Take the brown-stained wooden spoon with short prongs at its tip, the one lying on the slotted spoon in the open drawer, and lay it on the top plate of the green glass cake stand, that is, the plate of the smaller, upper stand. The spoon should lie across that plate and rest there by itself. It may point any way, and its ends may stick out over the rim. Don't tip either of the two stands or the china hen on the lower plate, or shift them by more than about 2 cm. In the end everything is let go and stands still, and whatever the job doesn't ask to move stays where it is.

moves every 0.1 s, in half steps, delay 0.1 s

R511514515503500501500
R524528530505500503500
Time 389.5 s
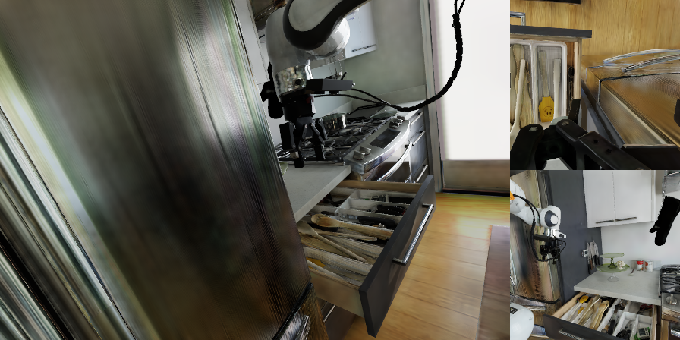C517 R520552392496597478434481427085e632481355

R546554561510500505500
R569576585515500508500
R590594606522500510500
R605604614524500511500
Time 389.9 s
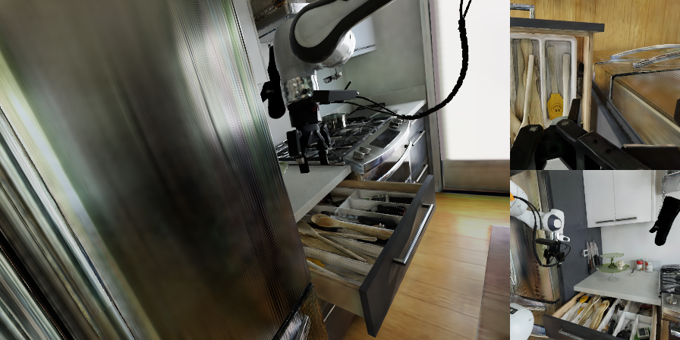C517 R525561402494598482434482427085e634481354

R611610614526500511500
R612612611526500511500
R611614608528500508500
R609616606527498506500
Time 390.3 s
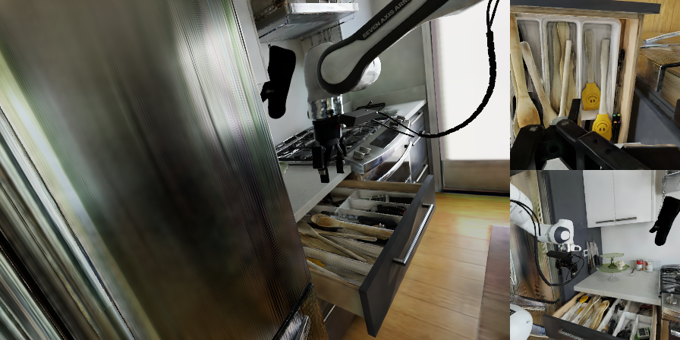C517 R539579420489599493433487427085e638481353

R604618604529498506500
R599620603528498504500
R591624595528496502500
R583626591525494500500
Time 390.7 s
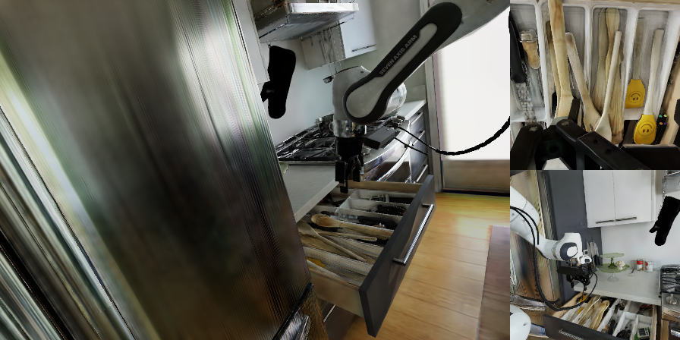C517 R554597436486599507433496426085e637481355

R566620576523492499500
R551612564518490498500
R533592544514490498500
R520574531510492497500
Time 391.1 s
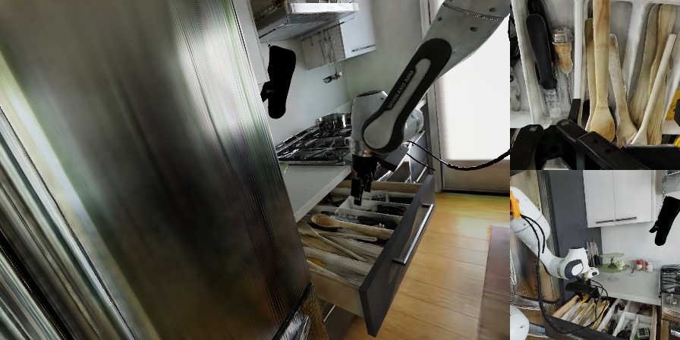C517 R562612444486598515434502425085e632481361

R511544522506494498500
R507522515504496499500
R506504513
R504496511
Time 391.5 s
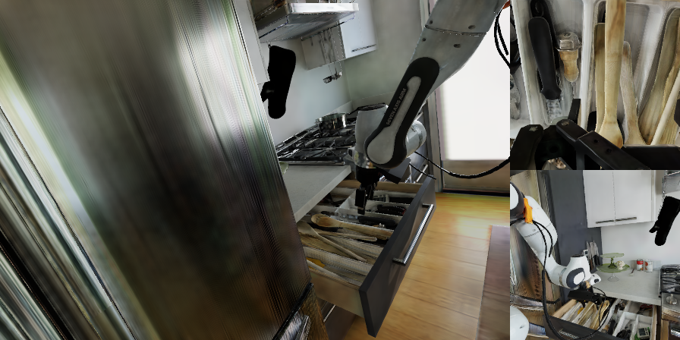C517 R563620446487598516435504424085e627482367

R504492511
R504494511
R505494509
R504494507
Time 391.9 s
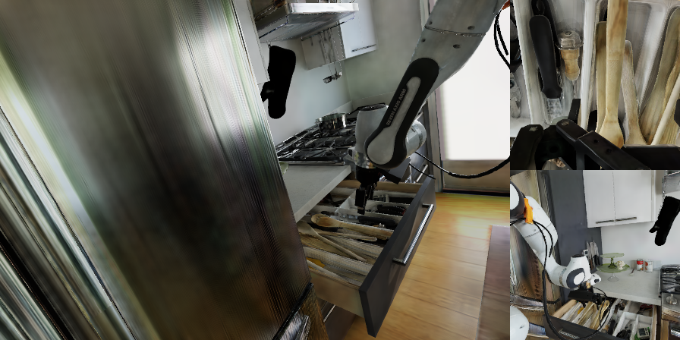C517 R563620447486598517436504424085e626482368

R504496505
R501496502
hold
hold
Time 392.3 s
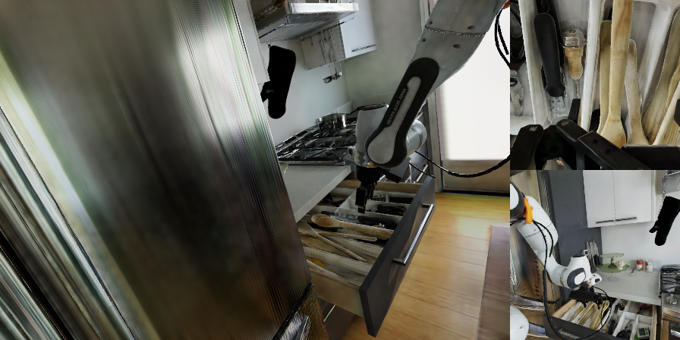C517 R564620448486597518436505423085e626482368

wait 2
R499522498506500505460
R499544498511498509460
R499576498517498514460
R502604493519498515470
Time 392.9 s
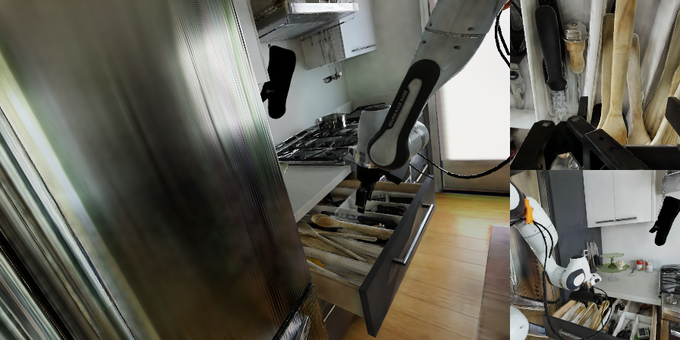C517 R563622449482596523437506423062e624483371

R502612493519500513480
R501612496519500513489e425554635
R500602494511502513500
R498590492503504510500
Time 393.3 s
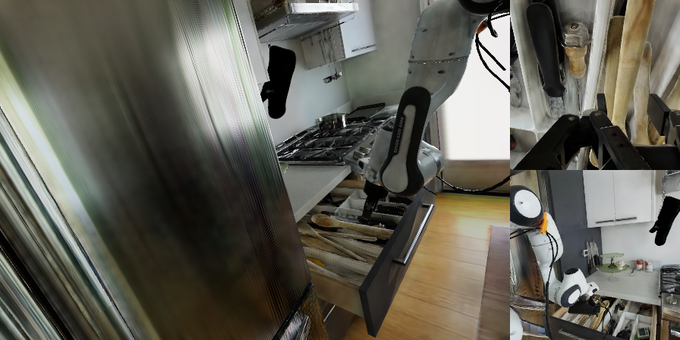C517 R564635449476591533438512423041e616487382

R490570495500504506500
R487552498
R485534500
R488522502
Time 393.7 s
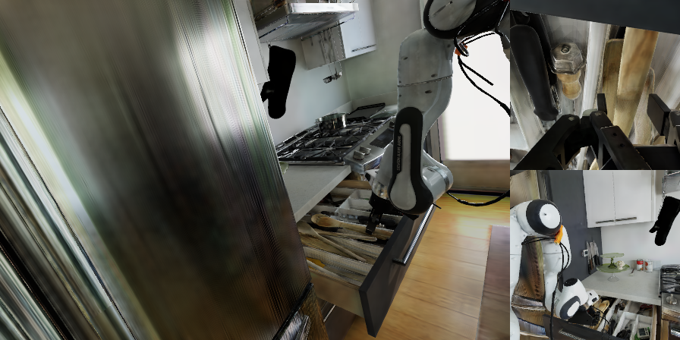C517 R564642448474591534437511423041e611492392

R490514501
R492510500
R493510498
R495510497
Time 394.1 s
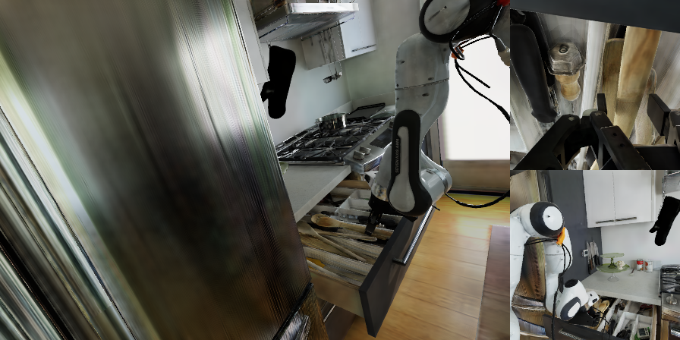C517 R564643448474591534437511423041e610494393

R495510497498502501460
R497508499498502501460
R498506501498502501461
R501502502500502500471
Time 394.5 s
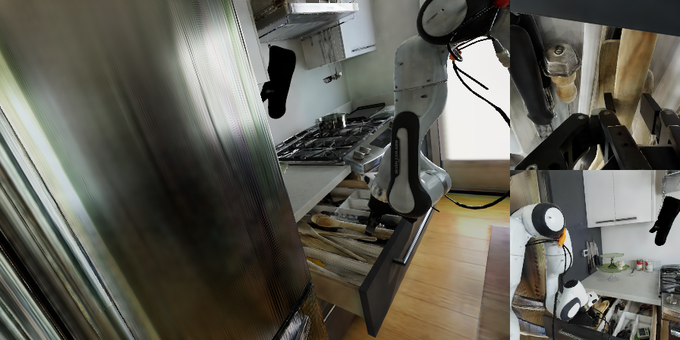C517 R563644448474591533437510423024e610494394

R501502502500502500476
R501502502500502500476
R500502500500502500476
hold
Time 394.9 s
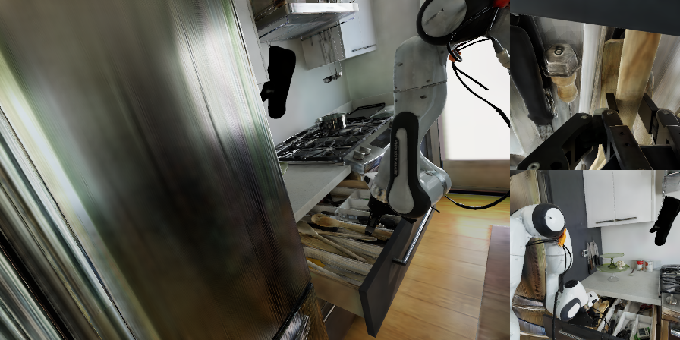C517 R563644448474591533436510423024e610494394

hold
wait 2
R500486500497498499490
R500472500495498497490
R500446500489498493490
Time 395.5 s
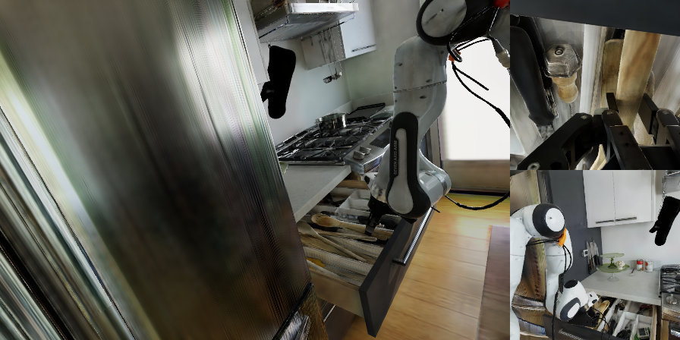C517 R563644448474591533436510424024e611493393

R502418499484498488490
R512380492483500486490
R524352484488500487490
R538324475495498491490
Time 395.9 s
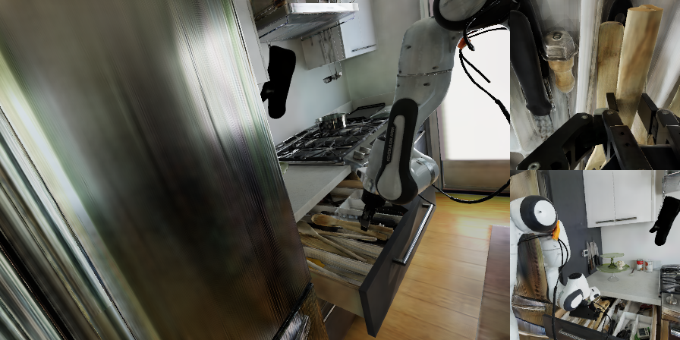C517 R561635449479594526435506424014e617488382

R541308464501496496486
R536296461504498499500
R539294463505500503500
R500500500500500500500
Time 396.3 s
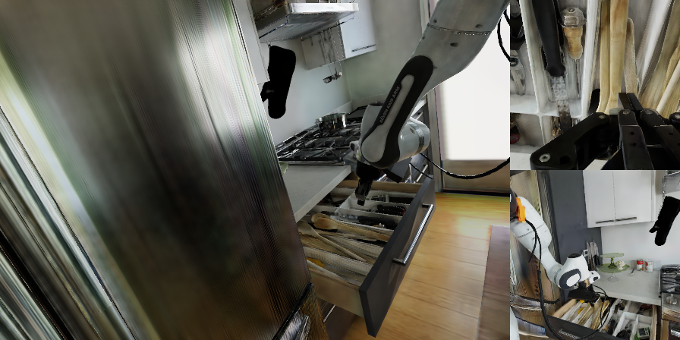C517 R561608449478594526436506423000e626482359

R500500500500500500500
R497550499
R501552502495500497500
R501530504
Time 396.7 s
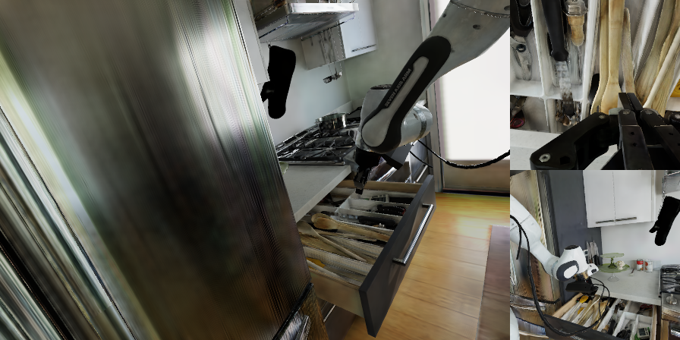C517 R561607448478594526436506423000e630482352

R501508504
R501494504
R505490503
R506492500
